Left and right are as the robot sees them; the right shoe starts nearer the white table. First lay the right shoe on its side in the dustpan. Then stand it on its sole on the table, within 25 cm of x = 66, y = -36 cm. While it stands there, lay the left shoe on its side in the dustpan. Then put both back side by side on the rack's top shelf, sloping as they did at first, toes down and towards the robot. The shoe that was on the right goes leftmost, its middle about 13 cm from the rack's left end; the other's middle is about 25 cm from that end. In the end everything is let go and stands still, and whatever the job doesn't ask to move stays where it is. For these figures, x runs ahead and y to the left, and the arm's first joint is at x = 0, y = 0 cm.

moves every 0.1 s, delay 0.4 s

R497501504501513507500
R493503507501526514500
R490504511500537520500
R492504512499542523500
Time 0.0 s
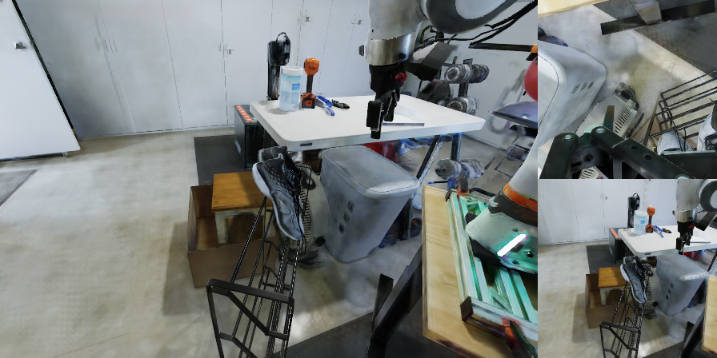C533 R578551390528596510439525425088e666444344

R494503512498545524500
R495503511497546523500
R495502510494547522500
R495502510492547521500
R494502511489547520500
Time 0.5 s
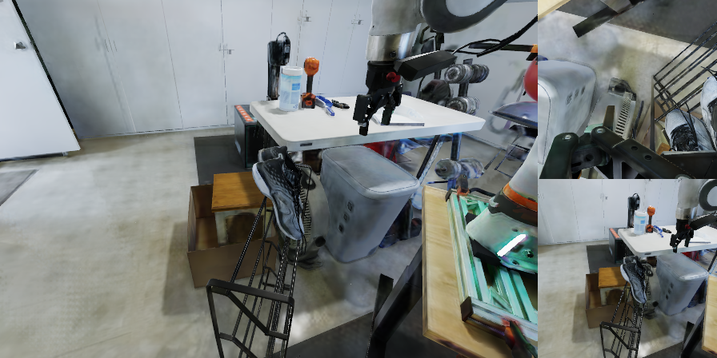C533 R574552394513599502414513450088e667444343

R494502512487547519500
R494502512484546518500
R494502512482545517500
R494503512480545516500
R493503512478544515500
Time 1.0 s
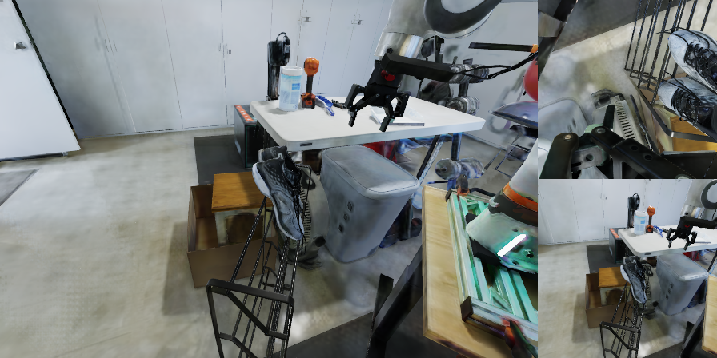C533 R570554397489599493401489499088e671445340

R492504512476544513500
R491505512474543512500
R489507512473542511500
R489509512471541510500
R489511513470541508500
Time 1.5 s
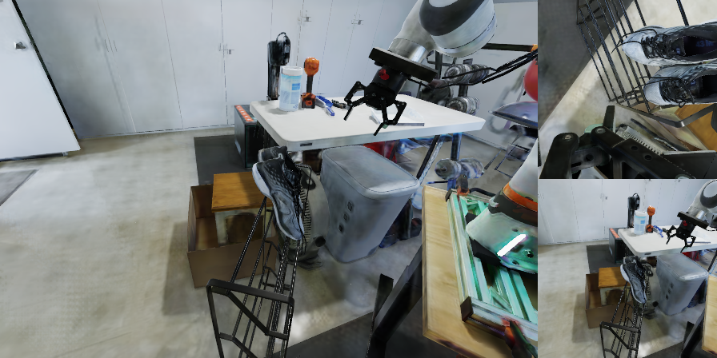C533 R566555403459590484424476561088e673445342

R489512514469540507500
R488513514468539507500
R488513515467538507500
R488513516466538506500
R487513517464537506500
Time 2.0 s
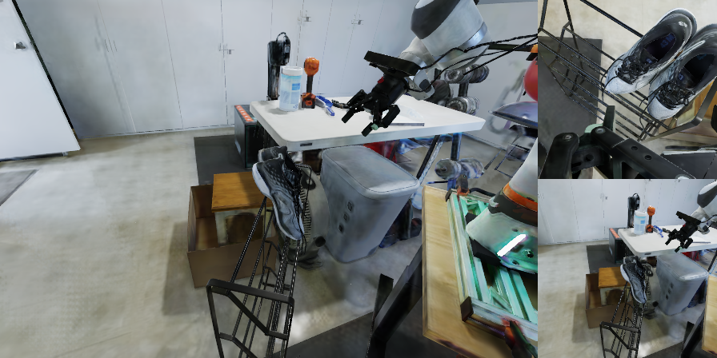C533 R563556407437575481467497595088e671444347

R486513517463536507500
R484512517462534508500
R483512518461533509500
R483512519460531510500
R483512519459530511500
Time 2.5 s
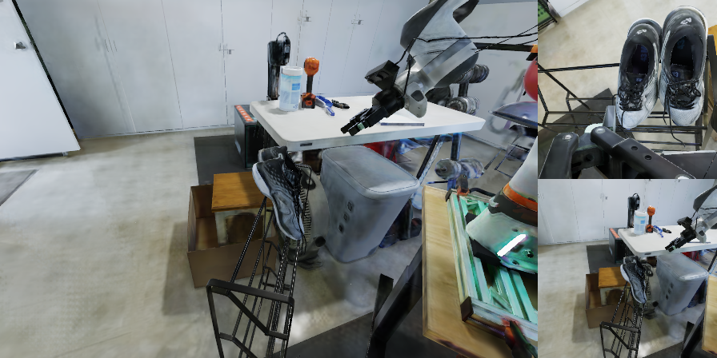C533 R560561411424563485508532594088e666444353

R483512519459529512500
R483513520458527513500
R484513520457526513500
R484514521457524514500
R484515522457522514500
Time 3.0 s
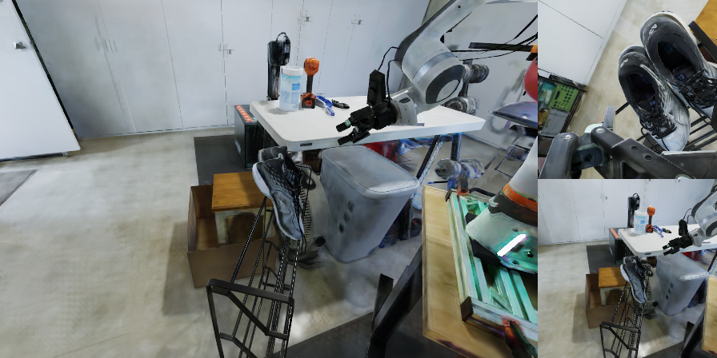C533 R556566416413548493535573559088e657444361

R471519522463518513500
R459523521469514511500
R446526518480509507500
R437528512488505504500
R450522507494502502500
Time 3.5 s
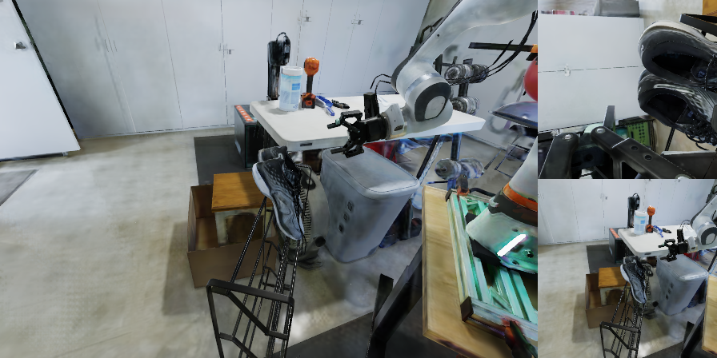C533 R550571421404529502529596497088e643447371

R467514504496501501500
R485507506
R495500507
R498497507
R498496506
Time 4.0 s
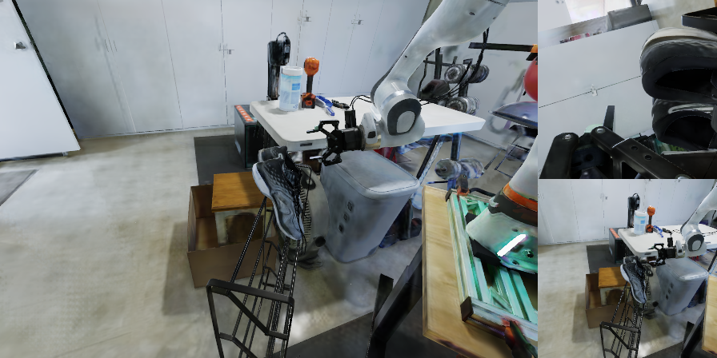C533 R534578425403523505521595475088e627454379

R499496505
R499497503
hold
hold
hold
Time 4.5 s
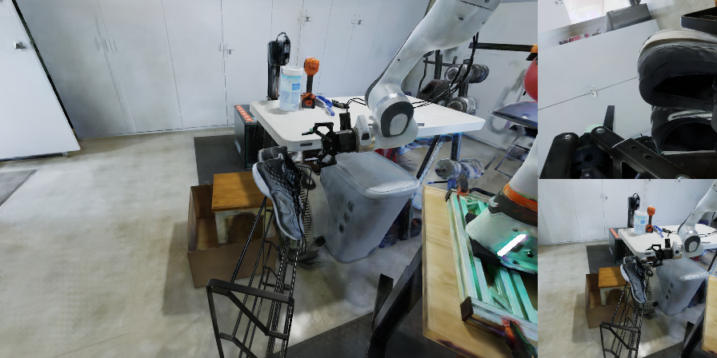C533 R532580426403523506521594473088e624456380

hold
R492502499
R483505500500500499500
R475508501
R471513501500499497500
R471517501500499496500
R473518501500499496500
R476517501500500496500
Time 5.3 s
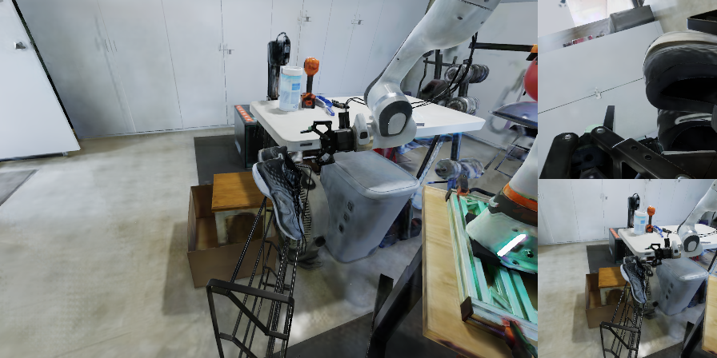C533 R529578427403521507519594473088e624457380

R483515501500500496500
R486514500500500496500
R488513500500500497500
R489512500500500497500
R489512500500500497500
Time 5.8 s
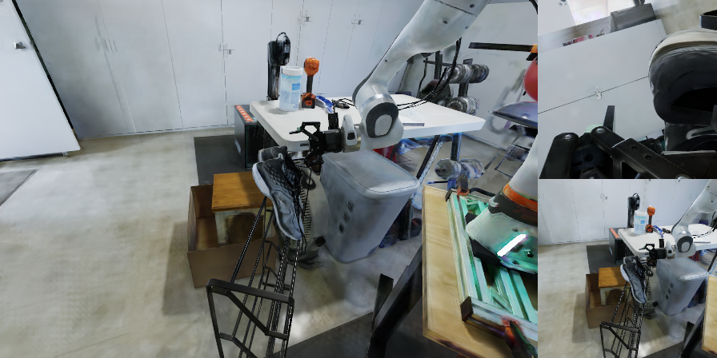C533 R521580427403521506519594472088e619460381

R488512500500500496500
R488512499500500496500
R491511499500500496500
R494510499500500497500
R496510499501500497460
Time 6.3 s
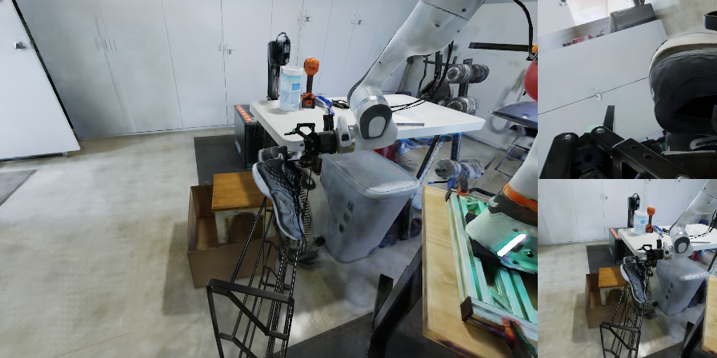C533 R517581427403521507519594472088e617462382

R498510499501500497460
R498509499501500497460
R498509498501499497460
R498507498501499497460
R498505499501499498460
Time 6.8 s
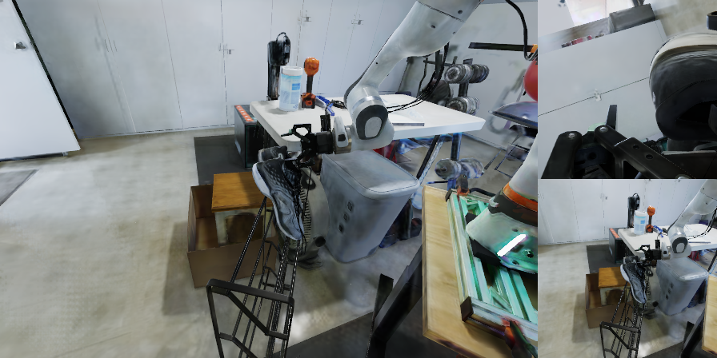C533 R515582428403522507519594472079e616462382

R499502500501500499460
R500500500501500500465
R501499500500500500470
R501500500500500500472
R501500500500500500473
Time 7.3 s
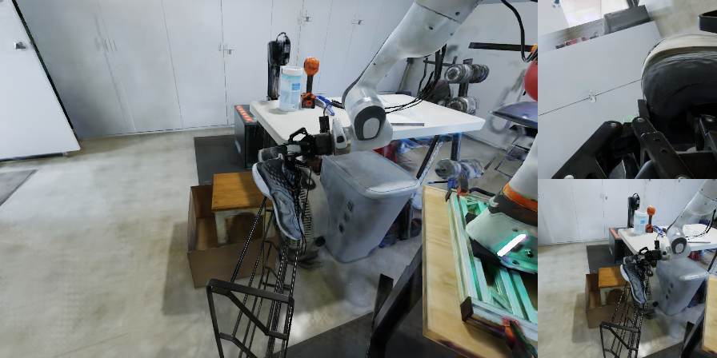C533 R514584427403524506522594472032e615463382

R501500500500500500473
R501500500500500500474
hold
hold
hold
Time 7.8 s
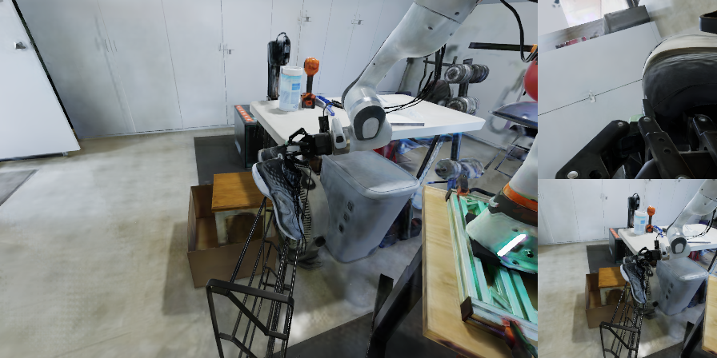C533 R514584427403524507522594472025e615463382

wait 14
R506486498
R510471497
R517454495
R522438493
R531423491
R538413489
R544408488502499502490
R549407488504498503490
R557408492511498504490
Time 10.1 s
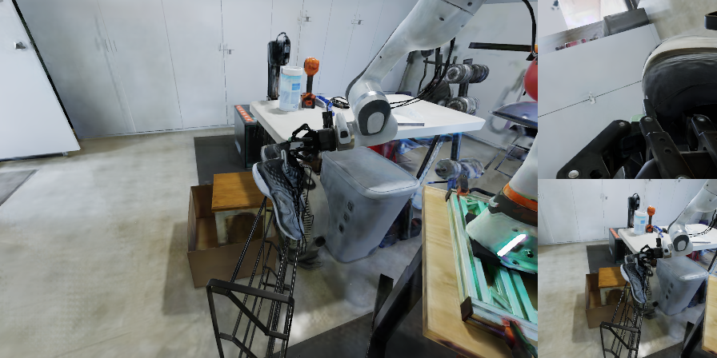C533 R517579427404526507523593472024e621459379

R564410496518497505490
R573412503526497506490
R580412509533498506490
R584416514537498506490
R585421513540498506490
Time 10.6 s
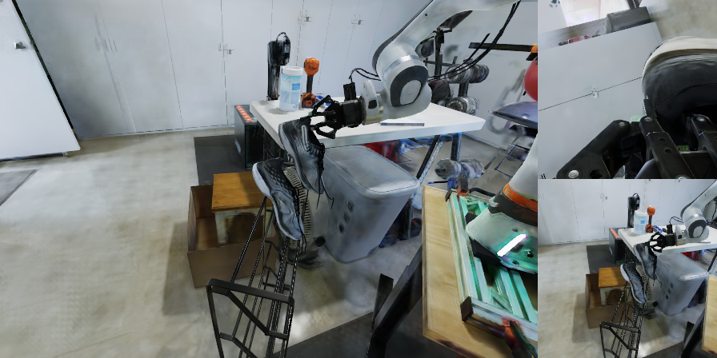C533 R530558424404527507525594475024e642447368

R585429517542498505490
R586437521543498505490
R585446528543499504490
R584452532544499504490
R582462537544499503490
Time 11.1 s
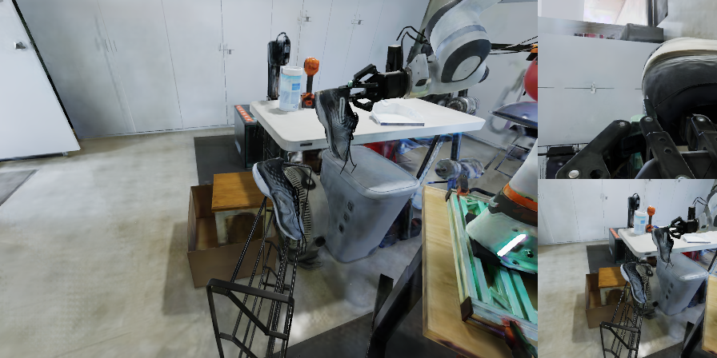C533 R560533430403521513522597512024e674445348

R580470541544499502490
R578485546543500500490
R576496553543501499490
R571514559540501497490
R567529563538501495490
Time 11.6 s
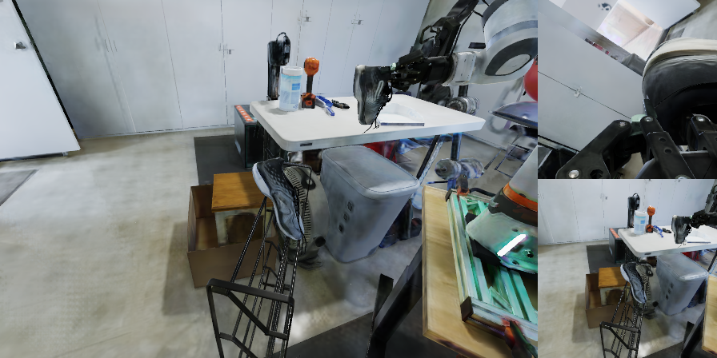C533 R589522441403513521522582552024e688451332

R558542562534501492490
R538537550526499491490
R529538547522499491490
R519528540519497492490
R526535545521498493490
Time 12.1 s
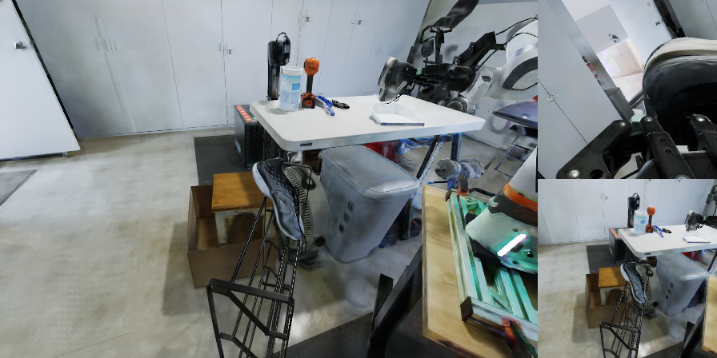C533 R619524457405496530525547585023e684448346

R535543552522499493490
R540549557520499494490
R540554558516498495490
R534552555511497497490
R529545554508495500490
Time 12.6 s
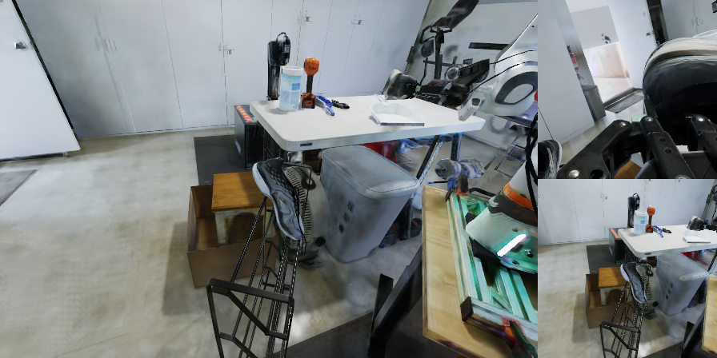C533 R631537470406495532530524592023e662449381

R525537553506495501490
R525531552505495502490
R517516538505495503490
R510503525504495504490
R504493514503496504490
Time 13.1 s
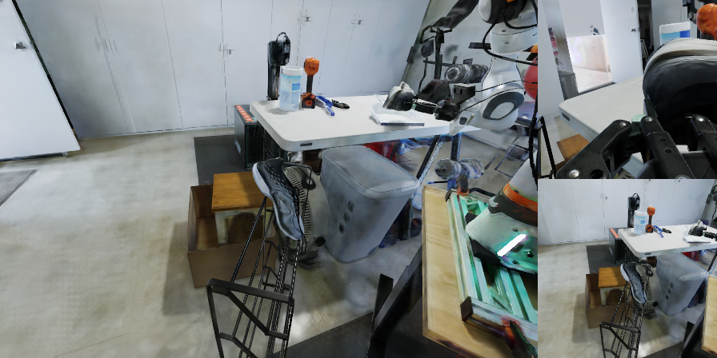C533 R645557488406498535535510593023e651469412

R500487510503497505490
R499484508503498505490
R499484507503498505490
R500487506502499504490
R501492504501499503490
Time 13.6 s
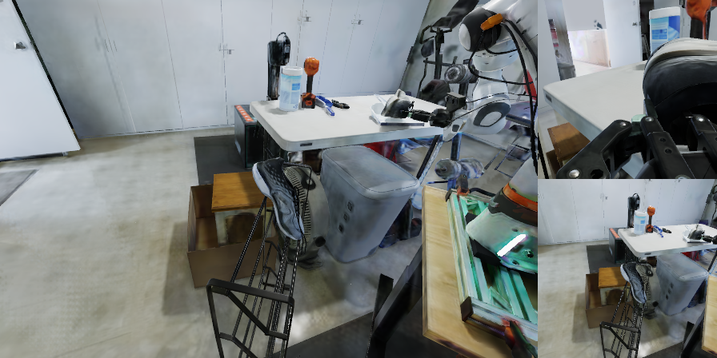C533 R651567497406499533533508594023e654482423

R501496502
hold
hold
hold
hold
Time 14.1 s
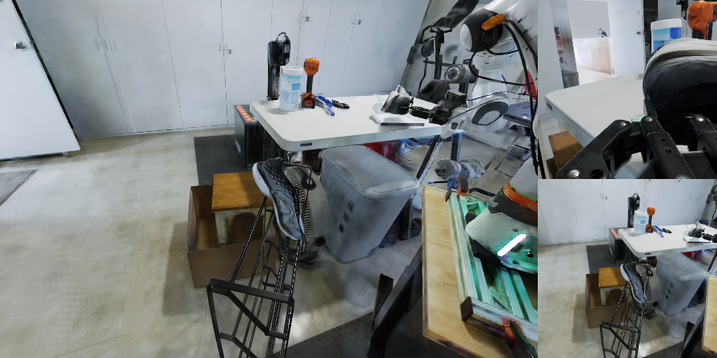C533 R650563499405495531531506595023e655482423

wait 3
R500512499498500500490
R500523500497500501490
R500531500
R501535501
R502532503
R502527503
R501516500499500500514
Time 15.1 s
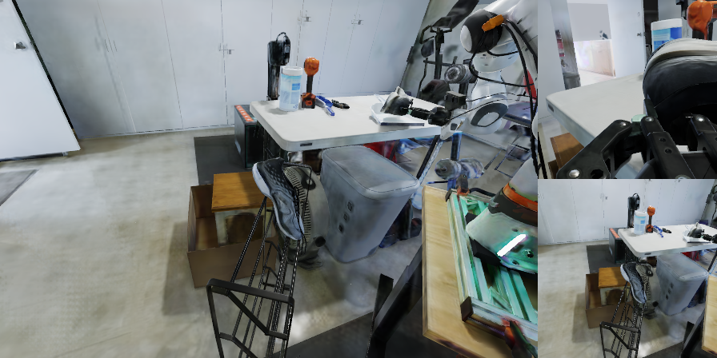C533 R650565499405494531530508595023e656484424

R500507497497500501511
R499503496487499503517
R499501496478499506510
R499500495473498507512
R499498495471498508506
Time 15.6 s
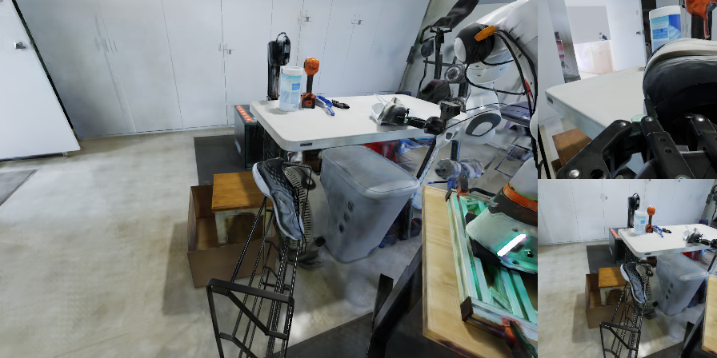C533 R650574499405493531530512595026e657490427

R499497493476498506515
R498496492482499504510
R500497492488499501517
R501498493492500499510
R501500493494500498508
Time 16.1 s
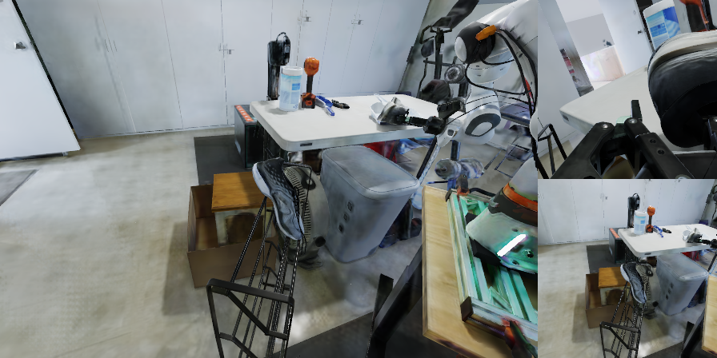C533 R649573499405492531526536590047e658489427

R500502492495500498500
R500504492496500498500
R499505492496500497500
R499505492496500497500
R499505492496500497500
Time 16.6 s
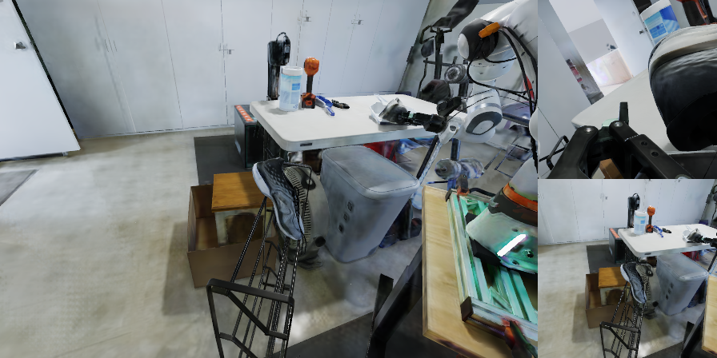C533 R650571499405491531523546586066e659488427

R499503494497501498500
R500502496
R500502497
R500502498
R500502499
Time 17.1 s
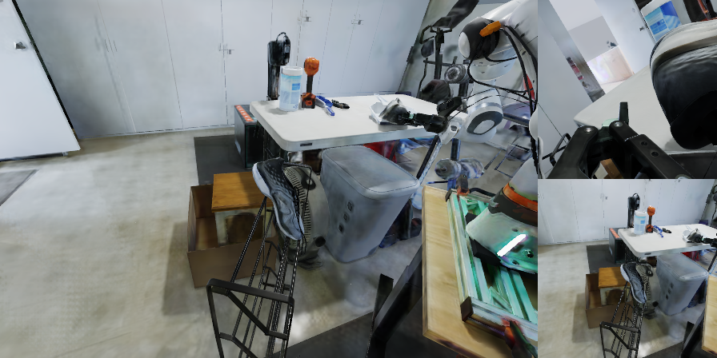C533 R650571498405492530523547585066e659487426

hold
hold
hold
hold
hold
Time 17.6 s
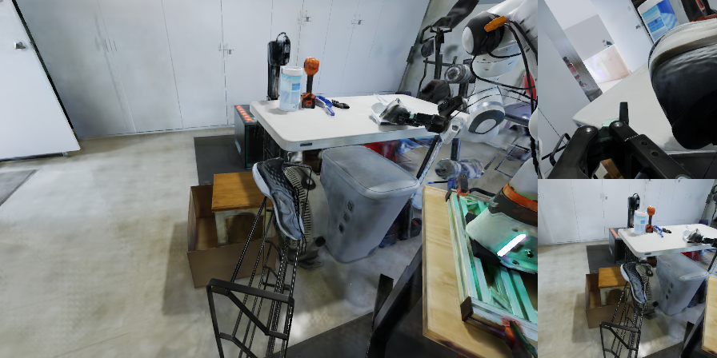C533 R650571497405494532525548584066e659485425

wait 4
R504502506499499500500
R508502511497499501500
R507505512504499498522
R507508512511500494522
R505511510518500491519
R502513508522500489509
R501514507524499488500
R500515506525499488500
R508513503519499490500
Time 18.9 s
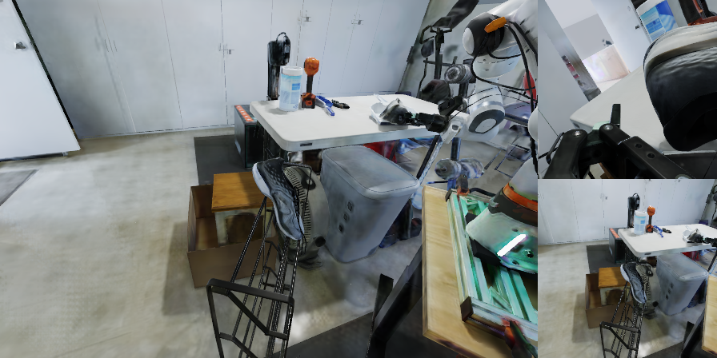C533 R651572499405494532526545586083e660486425

R514511500512498493500
R519509498507498495500
R517506499505499497500
R517504498504499498500
R514503498503498498500
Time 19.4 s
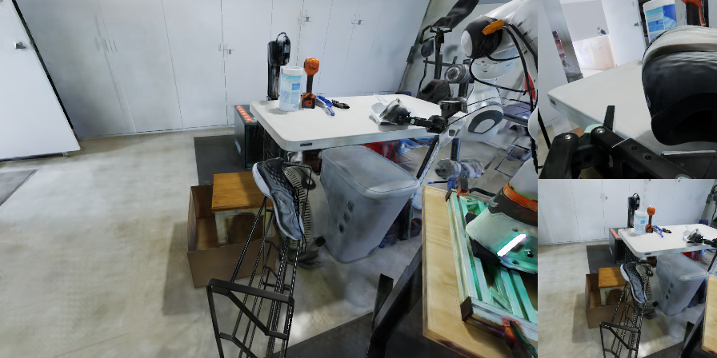C533 R652574500405497531530519593088e661487426

R512503497503498499500
R512502497503497499500
R512502497503497499500
R512502496503497499500
R511501496503497500500
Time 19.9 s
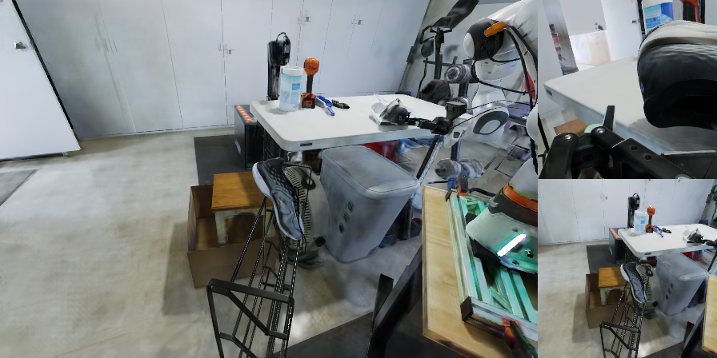C533 R657576499405499532532516593088e663488426

R508501496503497500500
R506500497503497500500
R504500498503497500500
R503500498502497500500
R503500498502497500500
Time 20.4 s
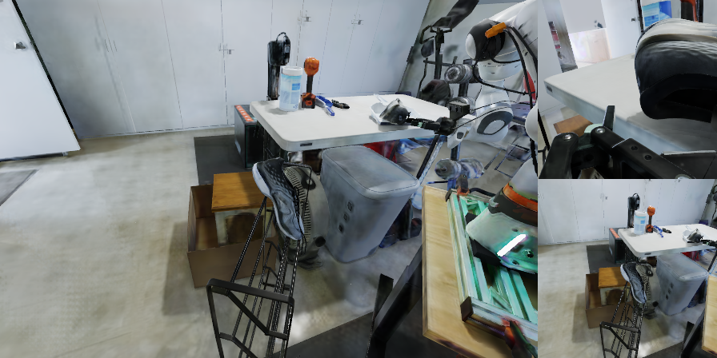C533 R660576498405500532532516593088e665488427

R503500498502497500500
R502501499502498500500
R501502499
R499502500
hold
